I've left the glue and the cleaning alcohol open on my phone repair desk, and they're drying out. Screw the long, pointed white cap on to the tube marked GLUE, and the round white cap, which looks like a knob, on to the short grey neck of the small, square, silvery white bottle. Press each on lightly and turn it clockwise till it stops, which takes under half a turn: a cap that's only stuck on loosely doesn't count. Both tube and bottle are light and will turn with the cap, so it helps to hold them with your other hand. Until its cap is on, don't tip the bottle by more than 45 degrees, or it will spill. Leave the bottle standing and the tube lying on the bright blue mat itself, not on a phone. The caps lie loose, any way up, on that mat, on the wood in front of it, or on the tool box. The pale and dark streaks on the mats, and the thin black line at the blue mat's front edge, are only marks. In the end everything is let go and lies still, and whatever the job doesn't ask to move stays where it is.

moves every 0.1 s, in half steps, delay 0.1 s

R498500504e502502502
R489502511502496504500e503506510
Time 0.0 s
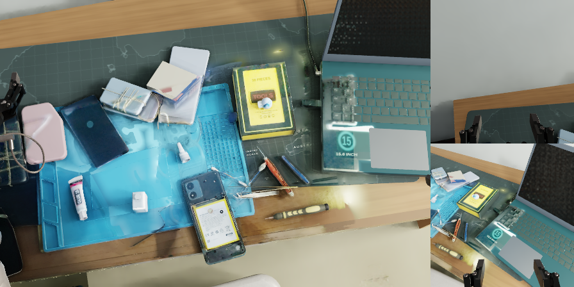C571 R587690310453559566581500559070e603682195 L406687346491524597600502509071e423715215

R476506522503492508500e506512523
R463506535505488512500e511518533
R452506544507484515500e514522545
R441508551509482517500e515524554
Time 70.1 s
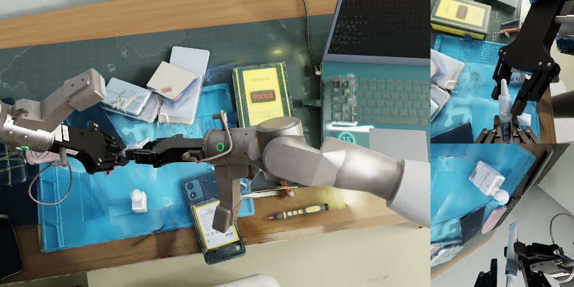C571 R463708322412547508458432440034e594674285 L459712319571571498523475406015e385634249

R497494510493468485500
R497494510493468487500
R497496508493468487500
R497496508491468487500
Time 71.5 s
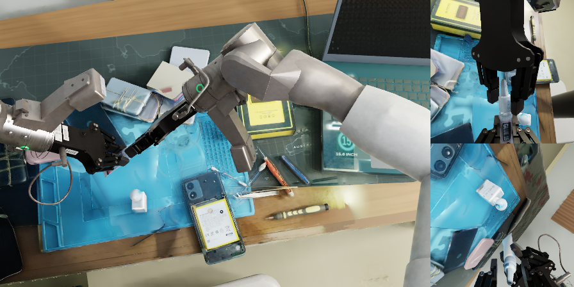C571 R463707322426559467473430433034e575661300 L459712319571571498523475406015e385634249

R500496500500500502492e504486502
R500498502500500500484e502486502
R504500504502500498484
R502500502500500500486
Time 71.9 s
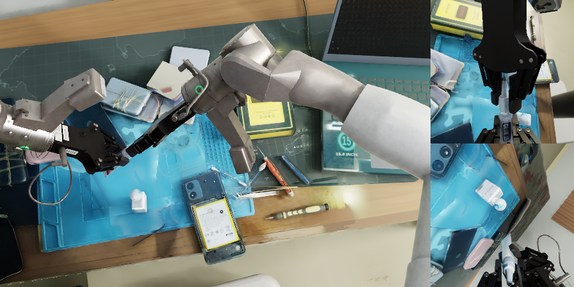C571 R462707322426560468473431433020e576660300 L459712319571571498523475406015e385634249

R500498500500500502488
R500498500500500500493
R500500500500500500493
R496502498500500500493
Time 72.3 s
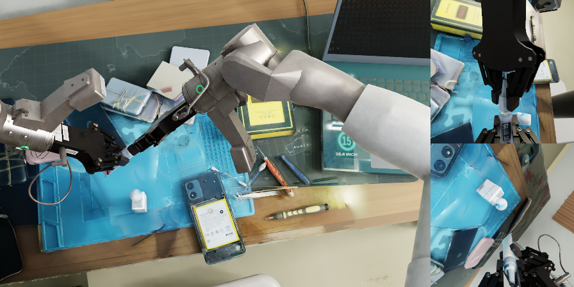C571 R463707322426560468473431433018e576660300 L459712319571571499523475406015e385634249

R496504498
R494504497
R492504497e497476506
R492504497e497470508
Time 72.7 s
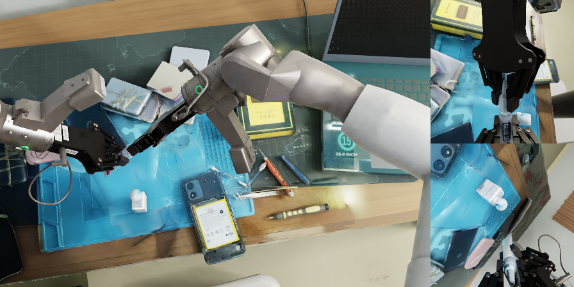C571 R462708322426559468473430434018e576659300 L458713319570571498523475406015e385634249

R494504497
R494502497
R496502496
R496502496
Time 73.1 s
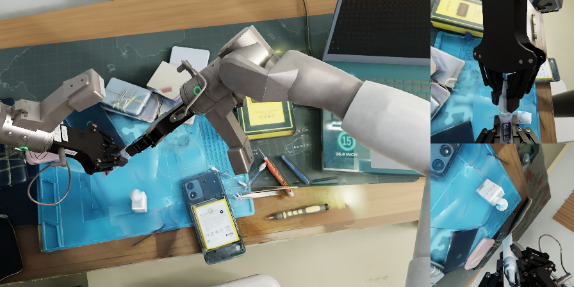C571 R462708322426560468473431433018e575657301 L458713319570571499523475406015e385634249

R496502496
R496502496
R496502498
R496502498
R496502498
R496502496
R496502496
R496502498
R496502498
R496502498
R496502496486510495506
R496502496473522488500
R496502496467526487500
R496502496467526487500e498476504 L504498500
R498502496467524487500e497464506 L504498500
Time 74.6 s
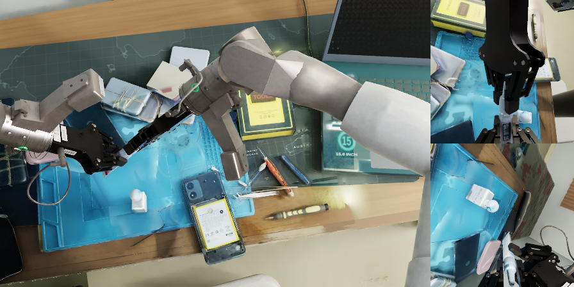C571 R461708322426559469458422454018e575657301 L458713319570571499523475406015e385634249

R500502498469524485500 L504496500
R498502498471524485500 L504496502
R498502498471524483500 L504496502
R498502498469524483500 L504496500
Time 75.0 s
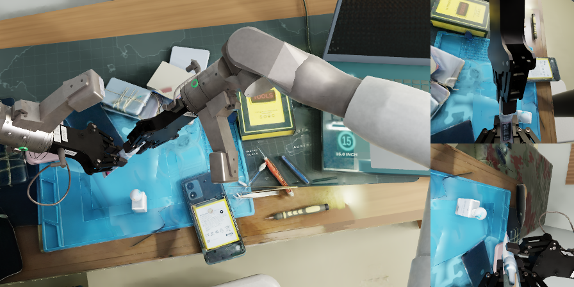C571 R461708322426559469442420487018e575650302 L458713319570571499523475406015e385634249

R498502496469524485500 L502496500
R498502496469524485500
R498502496469524485500
R498502496469524485500
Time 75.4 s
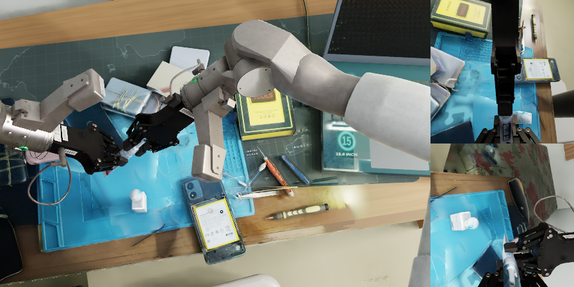C571 R461708322426559469434427518018e575646302 L458713320571571499523475406015e385634249

R498502498469526485500
R500502498469526485500
R500500498469524485500
R500500498469524487500
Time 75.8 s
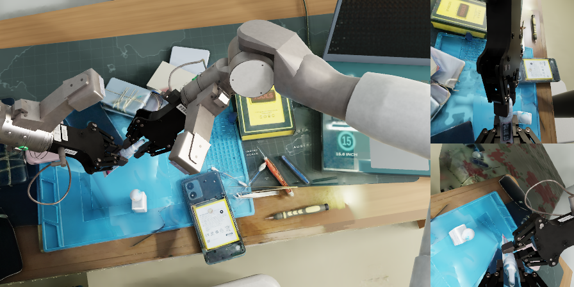C571 R461708322426560469433440544018e575645302 L458713320571571499523475406015e385634249

R498502498469526487500e506510499
R500502498467526485500e506512499
R500502496467526487500
R498502498469526487500
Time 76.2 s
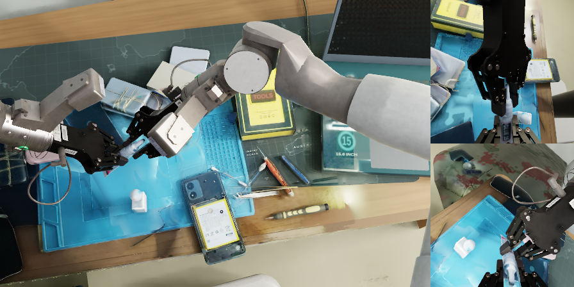C571 R461708322426560469440463571018e575645302 L458712320571571499523475406015e385634249

R500502498467526485500
R500502498467526485500
R498502498469524487500
R498502498469524487500
